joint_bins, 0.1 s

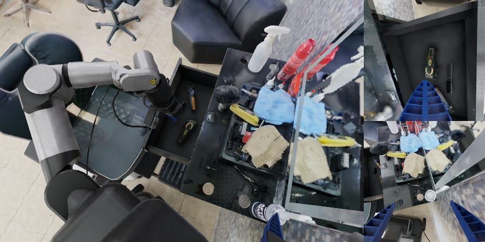R joints -56 -166 6 -115 17 -73 100, 249 -221 570, 59 6 -80, 14 -99 3, 102. L joints -85 84 -76 -102 -63 -67 47, 372 205 222, -1 -36 -93, -18 92 -35, 0. Camera 169 3 985, 27 21 -94, 62 -78 0

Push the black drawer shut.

128 128 128 128 128 128 128 255 128 131 129 128 129 127 128 0
